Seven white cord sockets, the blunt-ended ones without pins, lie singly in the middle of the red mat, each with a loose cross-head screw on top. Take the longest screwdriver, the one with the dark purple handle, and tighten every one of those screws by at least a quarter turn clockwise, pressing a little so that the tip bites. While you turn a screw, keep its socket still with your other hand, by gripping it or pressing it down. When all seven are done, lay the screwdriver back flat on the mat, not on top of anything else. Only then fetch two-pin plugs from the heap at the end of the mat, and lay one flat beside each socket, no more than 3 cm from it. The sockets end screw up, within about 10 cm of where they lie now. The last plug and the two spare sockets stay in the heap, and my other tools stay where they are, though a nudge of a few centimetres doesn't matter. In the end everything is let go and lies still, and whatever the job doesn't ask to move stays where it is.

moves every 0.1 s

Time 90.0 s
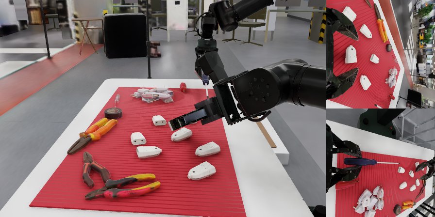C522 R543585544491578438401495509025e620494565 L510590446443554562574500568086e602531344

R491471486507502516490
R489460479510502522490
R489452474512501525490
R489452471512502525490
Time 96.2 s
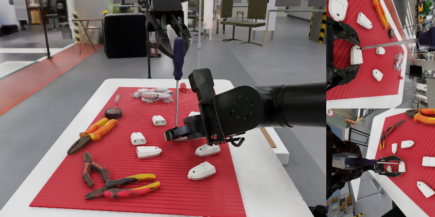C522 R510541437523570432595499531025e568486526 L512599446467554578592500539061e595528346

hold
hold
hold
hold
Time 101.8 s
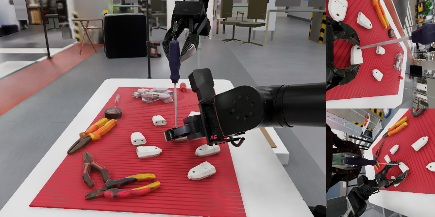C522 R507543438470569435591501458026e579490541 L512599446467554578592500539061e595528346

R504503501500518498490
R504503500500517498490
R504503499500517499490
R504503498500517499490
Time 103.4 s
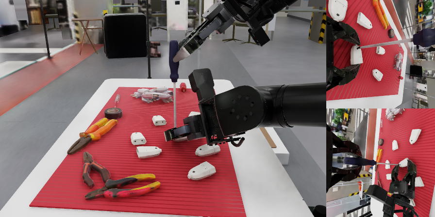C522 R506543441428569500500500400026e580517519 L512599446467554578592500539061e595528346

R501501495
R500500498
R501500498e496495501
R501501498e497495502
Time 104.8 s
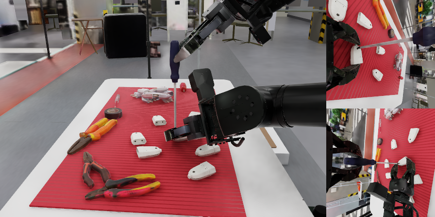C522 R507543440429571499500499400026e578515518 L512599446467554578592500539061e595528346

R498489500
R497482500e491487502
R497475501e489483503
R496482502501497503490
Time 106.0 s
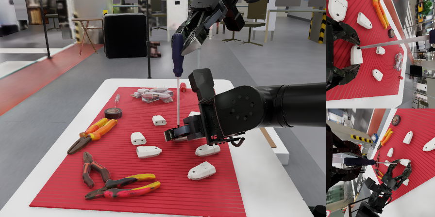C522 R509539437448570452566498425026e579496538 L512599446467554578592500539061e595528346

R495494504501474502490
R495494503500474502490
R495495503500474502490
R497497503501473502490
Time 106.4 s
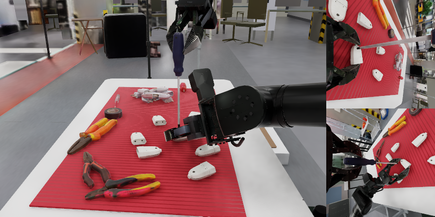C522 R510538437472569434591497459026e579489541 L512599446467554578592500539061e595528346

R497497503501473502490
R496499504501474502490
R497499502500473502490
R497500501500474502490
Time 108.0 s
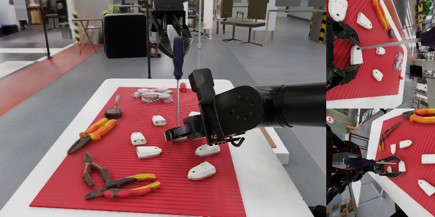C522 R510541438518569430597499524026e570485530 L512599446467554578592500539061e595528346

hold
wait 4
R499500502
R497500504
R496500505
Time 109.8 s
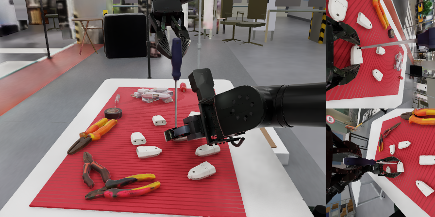C522 R509542439518569430597500525026e570486530 L512599446467554578592500539061e595528346

R500503502
R500502502
R500502502
R500502502
R500502502
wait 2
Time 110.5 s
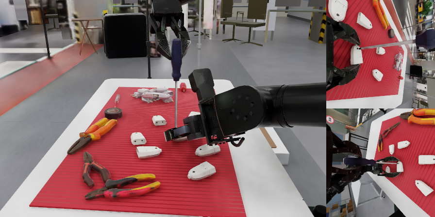C522 R509542440518569430597499524026e570486530 L512599446467554578592500539061e595528346

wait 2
R500502500
R500503500
R500504500
R500504500
R500503500
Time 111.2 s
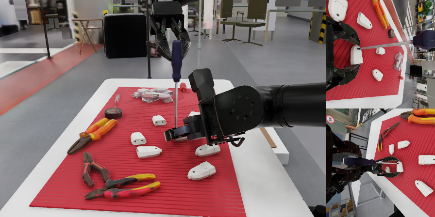C522 R509543440518569430597500525026e570486530 L512599446467554578592500539061e595528346

R500503500
R500503500
R500503501
R500503501
R500502500
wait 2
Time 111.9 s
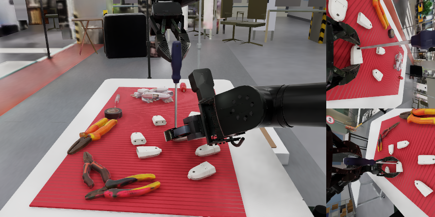C522 R509544440518569430597500524026e570487530 L512599446467554578592500539061e595528346

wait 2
R500501500500504500490
R500502501500508500490
R501502502500513500490
R501502502500518500490
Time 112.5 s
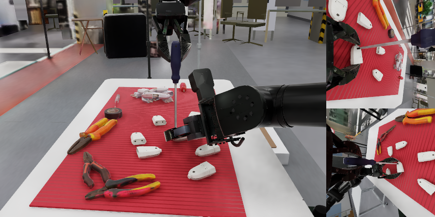C522 R508544439506569428600500508026e573486535 L512599446467554578592500539061e595528346

R502502502500519500490
R503502502501518500490
R503502502501519500490
R503502502500519500490
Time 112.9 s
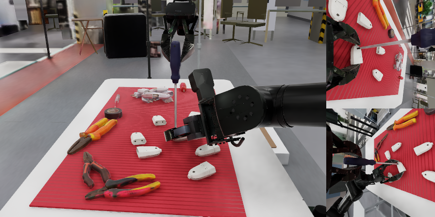C522 R508544440488569429599500483026e578487541 L512599446467554578592500539061e595528346

R503502502500519500490
R503502502500519499490
R504502502500518499490
R504502502500518499490
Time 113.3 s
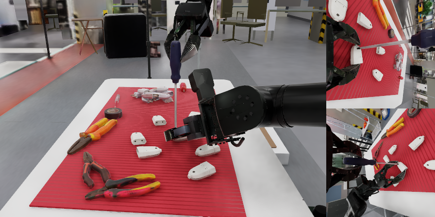C522 R508544440465569436588500452026e581492544 L512599446467554578592500539061e595528346

R504502501500519499490
R504502501500519499490
R504502500500518500490
R504502499500518500490e502522490
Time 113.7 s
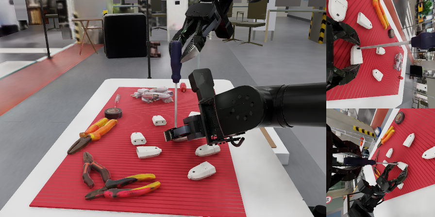C522 R508544441448569449570500429026e583498542 L512599446467554578592500539061e595528346

R503502499500519499490e501523487
R503502499500519499490
R503502499500518499490
R503502499500518499490
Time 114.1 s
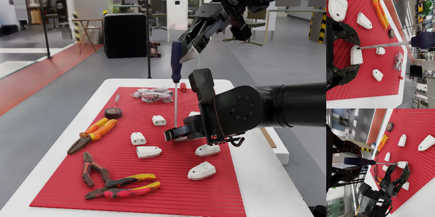C522 R508544441437569464550500413026e583505537 L512599446467554578592500539061e595528346

R503502499500519499490
R504502498500519499490
R504502498499518500490
R503502498499518500490
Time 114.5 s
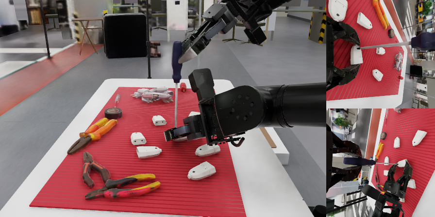C522 R509544441428568486519500402026e582514527 L512599446467554578592500539061e595528346

R503502497500519499490
R503502497500519499490
R502502498499519499490
R502502498499519499490
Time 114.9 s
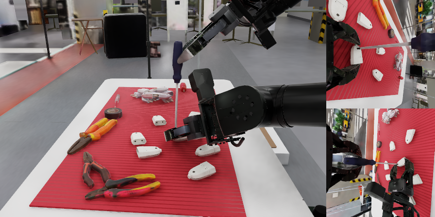C522 R509544441428569507490500401026e581519516 L512599446467554578592500539061e595528346

R501501498499510499490
R501500497e493492500
Re494491505
hold
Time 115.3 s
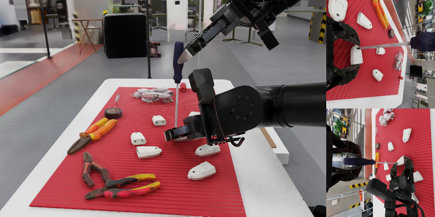C522 R510544440429569510485499401026e579519513 L512599446467554578592500539061e595528346

hold
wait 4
R499498501
R499496501
R498492501
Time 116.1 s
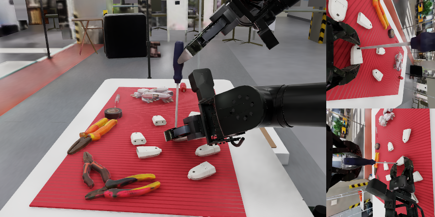C522 R510544440429570510485499401026e579518513 L512599446467554578592500539061e595528346

R498488501e491487503
R498482500500493501490e489479515
R498479499501484501490
R498480501501486501490 L500500500500500500526
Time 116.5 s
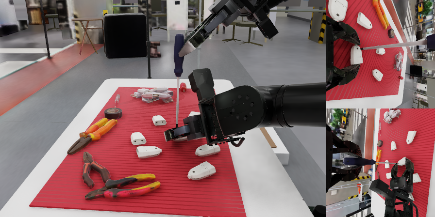C522 R510538440429570501499500400026e576511520 L512599445467554577592500539062e595528345

R497483501500490501490 L500500500500500500526
R499482498500485501490 L501492502501501500521
R499478500500481501490e497469529 L501484505501501500509
R497475502500480501490e498466529 L501474506501499500500
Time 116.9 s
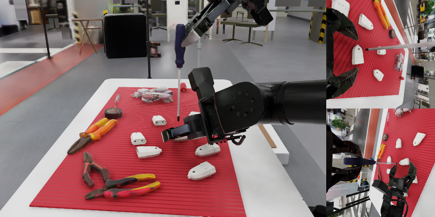C522 R510533439431571486520500402026e575503527 L512599444468556576592500539086e595528344

R497476503501480502490 L500465508
R500484509500481501490 L503473516502494501500
R503490516500482501490 L504483521501488501500
R504495522500482501490 L514493529502486500500
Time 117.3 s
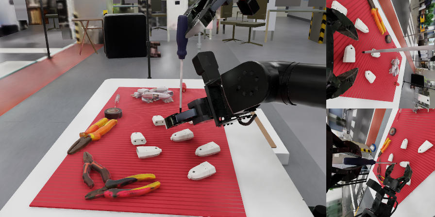C522 R512528443440571464552500415026e579493540 L511590448455556570585502553086e597528344

R505496522500482501490 L513494532503485500500
R505497524501482501490 L515497532503485499500
R507498522500481501490 L513496531502485500500
R506498523500482501490 L513497531502484500500
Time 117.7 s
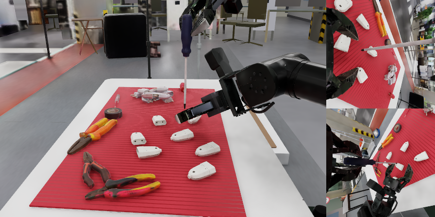C522 R516529452453571448575500433026e587489550 L514591457439555557569503572086e603536354

R507499523501482501490 L513497532503484499500
R507499522501482501490 L513497532503484499500
R508500522500482500490 L511497530502484500500
R509500522500481500490 L512499529502485499500
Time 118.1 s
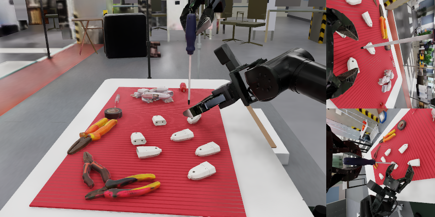C522 R519529460468571438589500454026e594485556 L517590466427554542551502586086e609543368

R509502523501481500490 L513500529502485499500
R506502518501486500490 L510499523502488499500
R503502514501490500490 L509500519502493499500
R501500506500495501490 L503499509502496500500e497500508
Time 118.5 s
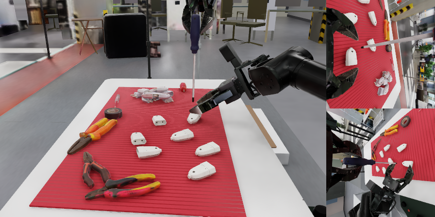C522 R523530467483572432597500476026e599483560 L521591474421555528534501594086e614546382

R498500503 L503498506e495499500
L499497503
L499497503
L500496503
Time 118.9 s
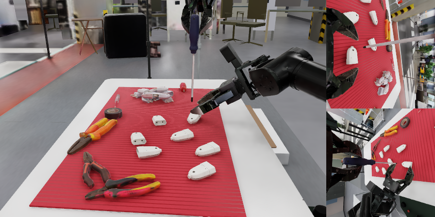C522 R522530468483572432597500476026e599483560 L521591474421555528534501594086e613546382

L500496504
L500497503
L500498502
L500498502
L500498502
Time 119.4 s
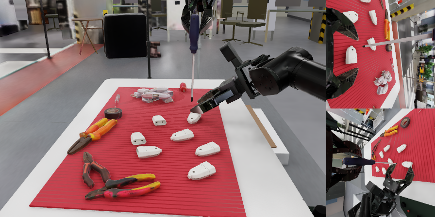C522 R522530468483572432597500476026e599483560 L521591475421554528534500594086e613546382

hold
hold
hold
R501500499501496500490 L500508500
R501500499501492500490 L500516500
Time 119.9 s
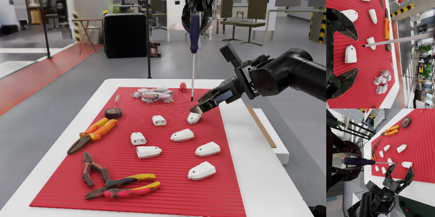C522 R523529468486572432598501480026e598483560 L521592475421554529534499594086e613546382

R500501499500491499490 L501521498
R499501501500491499490 L502521499e492498497
R499501501501491500490 L502516499e489497496
R499501500501492500490 L499511496
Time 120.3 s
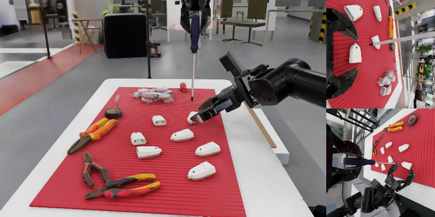C522 R523529468496573431600501494026e596483558 L521598476421554529534499594086e611546382

R500501500500492499490 L499506497499500500464
R500501500500492499490 L500504497499500500464
R499501501500492500490 L499502498499500500469
R499501500500491500490 L499503498499500500486e489497495
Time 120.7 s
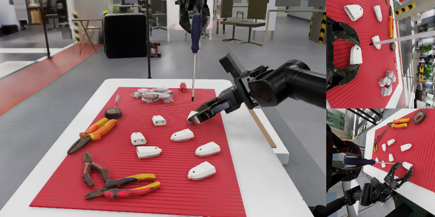C522 R523529467504572431600501506026e593483557 L521599476421554529534499594060e611545382

R499506501501491500490 L500502498499503500490e485496488
R500509500501492500490 L500502497498507501490
R500511500501492499490 L502502497499513500490
R500511500500491499490 L503503496499518500490
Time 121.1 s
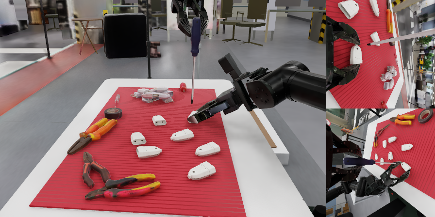C522 R524532467514573433598501521026e589484553 L522599477426554541548499588060e605543374

R500512500500491499490 L503502494499521500490
R500512501501492499490 L503502494499522500490
R500512500501492499490 L502502494499522500490
R500511501500492499490 L502502494499522500490
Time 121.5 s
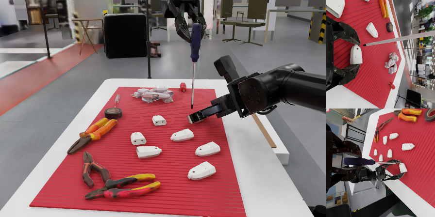C522 R524536467523573436594501534026e585486549 L525599477445554564575499566060e597537362

R500512501500492499490e489497491 L501502494498521501490
R500512501501491500490e488494490 L499502493498519501490
R500509501501494500490 L498502494499513501490
R499507501501497499490 L496502494499508501490
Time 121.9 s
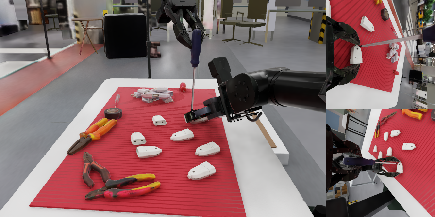C522 R524540468529574439590501544026e582485546 L526599476462554575589500545061e590532357

R500504501 L499503497500504500490
R500502499 L497502496
L498502496
L498502496
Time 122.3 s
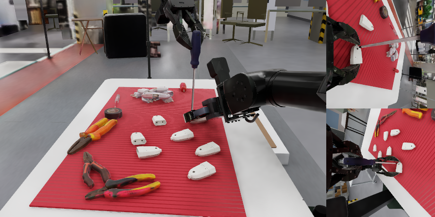C522 R524541468530574440589500545026e581486545 L526599476464554576590500543061e589531357

L498502497
L498502497
L499502497
L499502497
L499502497
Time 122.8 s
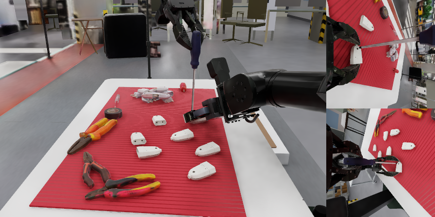C522 R524541468530574440590500545026e581486545 L525599476464554576590500543061e589531357

L499502498
L499502498
L499502498
L500502499
L500502499
L499502499
L499501499
L500502499
L500502499
L499502499
R500502502 L499501499
R500504503 L500501499
R500505503 L500502499
R500505502 L500502499
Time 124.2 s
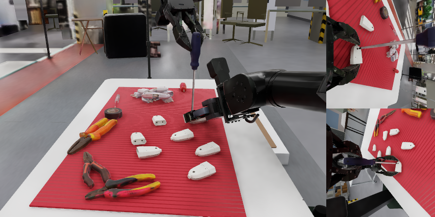C522 R524542468531574440589499545026e581486545 L525599476464554576590500543061e589531357

R500503501e500492502 L499501499
Re500492502 L499501499
R499500503 L500502499
R499500502 L500502499
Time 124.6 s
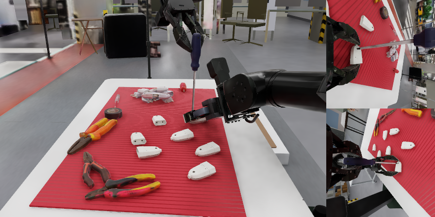C522 R524543468531574440589499545026e581484545 L525599476464554576590500543061e589531357

R499500502
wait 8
R500501500
R500503500
R501504500
